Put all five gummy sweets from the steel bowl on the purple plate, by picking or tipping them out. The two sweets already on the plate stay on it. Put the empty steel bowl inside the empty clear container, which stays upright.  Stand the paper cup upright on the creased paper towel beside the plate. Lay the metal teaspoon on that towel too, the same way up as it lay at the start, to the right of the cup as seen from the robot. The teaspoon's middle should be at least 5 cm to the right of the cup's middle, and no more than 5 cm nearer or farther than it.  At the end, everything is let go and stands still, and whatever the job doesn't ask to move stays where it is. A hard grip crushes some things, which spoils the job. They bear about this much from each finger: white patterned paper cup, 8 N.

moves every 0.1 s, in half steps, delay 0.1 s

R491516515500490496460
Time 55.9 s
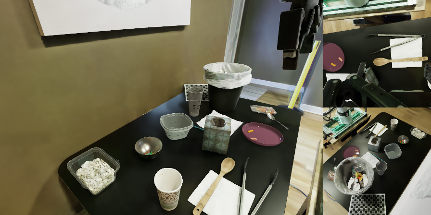C527 R570523337523597503426520436085e665452297

R479532528501480490460
R458564556500462480460
R440590579501450472461
R419614595499436464470
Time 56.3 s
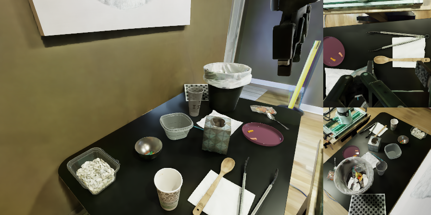C527 R566529343528596508437525427055e658450301

R402626603498428460480
R384628601494424455489
R370628598494422455500
R357628591492422455500
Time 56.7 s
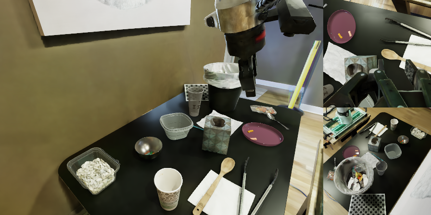C527 R555547358541588524475536410034e636446317

R349628584492424457500
R342630573492424457500
R339632565494426457500
R340636551494426457500
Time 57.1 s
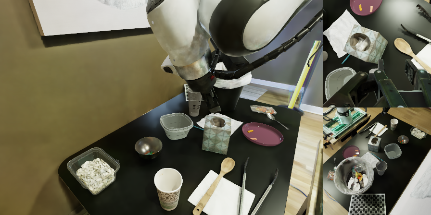C527 R535566370545579541520536409034e609453336

R346638540496426455500
R348640532498426454500
R353640528500424454500
R361634521502430456500
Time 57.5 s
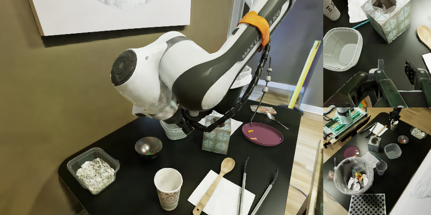C527 R515588375540571558561527425034e586471346

R368628516504434458500
R386608513503444464500
R401590511505452470500
R423562511504464478500
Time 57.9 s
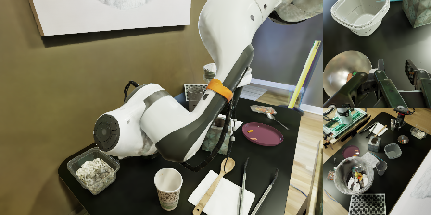C527 R500607375531565570585514449034e572488345

R439540512504474484500
R455516512503484490500
R467502511503492494500
R477494510502496496500
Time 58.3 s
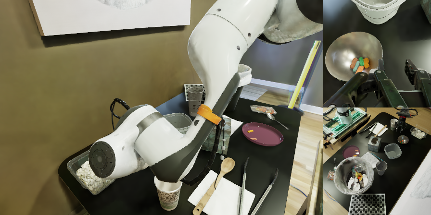C527 R494613375528563573590509458034e568496344

R481492510
R485492509
R487494507
R491496505
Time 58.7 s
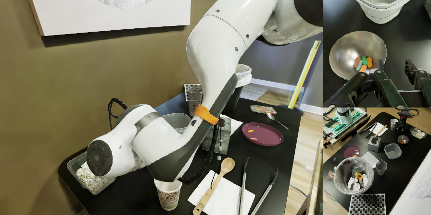C527 R493612376528563573591508458034e567497343

R494498503
hold
hold
hold
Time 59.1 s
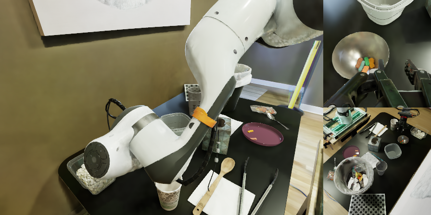C527 R492612376528562574591508459034e567498343

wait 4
R510510519
R517522538
R523536552
R526548561
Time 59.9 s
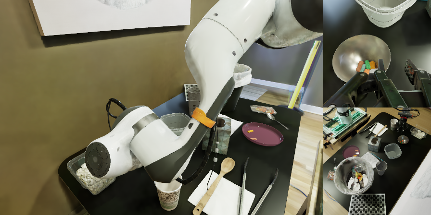C527 R493613380529560575591508459034e567499344

R527556557
R525556551
R520548538496498504500
R515542528496498504500
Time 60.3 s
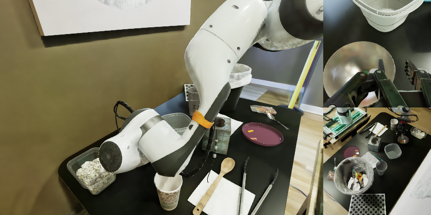C527 R496620390529559575591507459034e567502347

R509528513495498506500
R506520503495498506500
R502512496495500506500
R503508494495500506500
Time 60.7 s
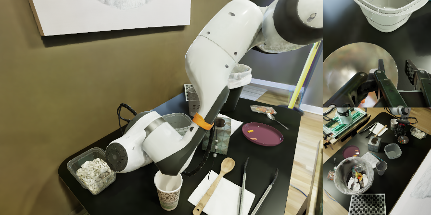C527 R497622392529559575591507459034e567503348

R505508494495500506500
R505508494495500506500
R506506497497500506466
R506502499498502504466
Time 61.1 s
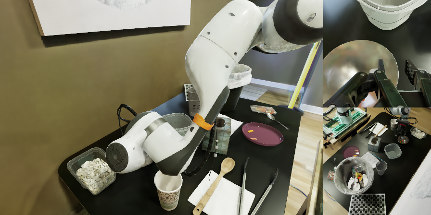C527 R497624391528561574591507460032e567503348

R504498500500502502469
R502494498500500502478
R500494496500500502488
R500494496500500500495
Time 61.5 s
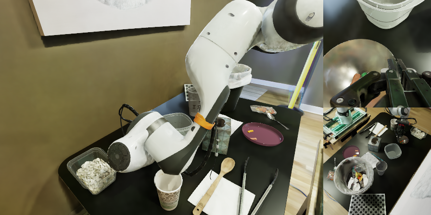C527 R497624391527561574591508459006e567503349

R500494500500500500495
R500494502500500500495
R500496502
hold
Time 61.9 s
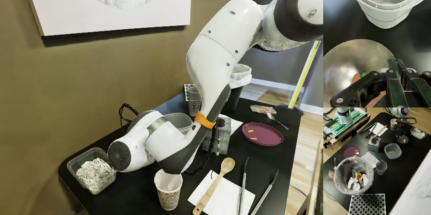C527 R497624391527562574591509459006e567502349

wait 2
R500480500
R500456500
R500432500
R504412500
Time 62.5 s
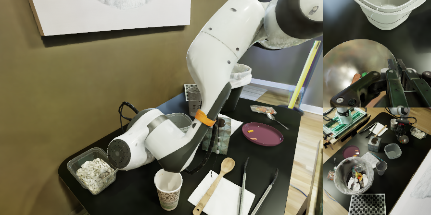C527 R496620391526562574591510460006e568499349

R508418499
R512432497499500494495
R516460496499502492495
R519482494497502492495
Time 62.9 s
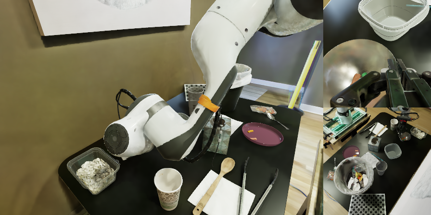C527 R495609392524561575591512461006e571493349

R517496494497504492495
R515500493497504492495
R513500495497504494495
R511498495497504494495
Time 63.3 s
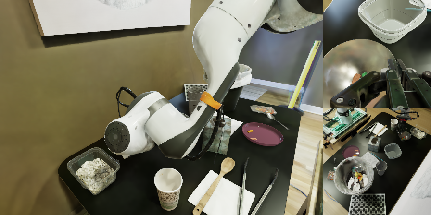C527 R496609392525561575591511461006e571492349

R508498497497502494495
R504498498
R498496500
R496498500
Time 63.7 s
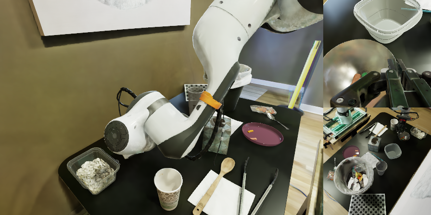C527 R498609391527561574591508460006e571491349

R496498500
R496500500
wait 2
R511488513492502503495
R526476525483504506495
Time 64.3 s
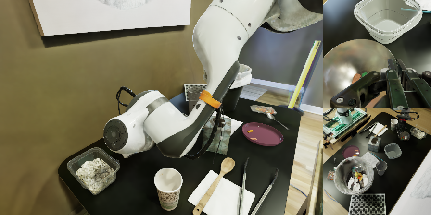C527 R498608391528562574591508459006e573490350

R553450551465506513495
R580428572450508519495
R610406591439508524495
R631390597435508528495
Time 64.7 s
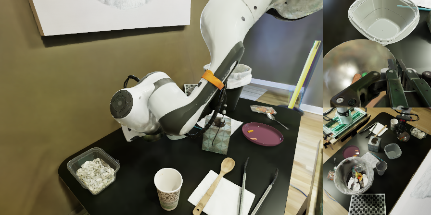C527 R504601400527577557588504453006e583480356

R650388591435508528495
R657392577437508528495
R665402560441506527495
R666412548445506525495
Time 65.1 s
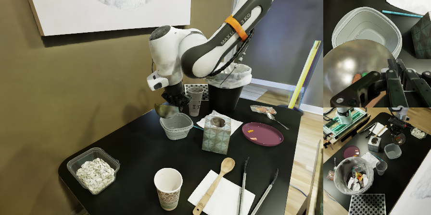C527 R524584417519595524584497446006e607462362

R674428529456504522495
R681442515464504519495
R688468492479502512495
R693490472489500507495
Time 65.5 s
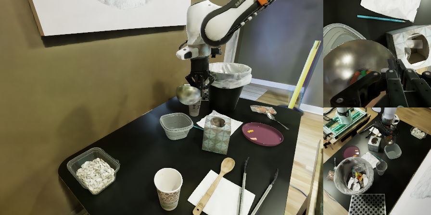C527 R549574422510600499583491445006e623452355

R695516458498500504495
R699532453502500502495
R701548455504502502495
R701558461
